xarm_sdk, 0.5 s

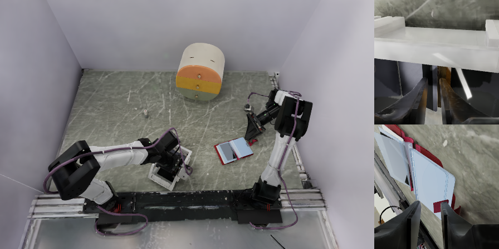R 292 -309 34, -27 74 -61, 21 -58 -79, 24. L 162 52 31, 0 -48 -88, -83 48 -27, 12. Camera -175 35 938, 51 -5 -86, -3 -100 4
right.set_servo_cartesian([291.7, -308.6, 34.4, -127.8, 0.1, 19.7])
right.set_gripper_position(221)
left.set_servo_cartesian([161.6, 52.3, 31.0, -163.1, -23.2, -127.0])
left.set_gripper_position(112)

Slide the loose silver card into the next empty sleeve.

right.set_servo_cartesian([291.7, -308.7, 34.3, -127.8, 0.0, 19.8])
right.set_gripper_position(226)
left.set_servo_cartesian([165.2, 52.4, 36.8, -152.0, -21.7, -130.9])
left.set_gripper_position(122)
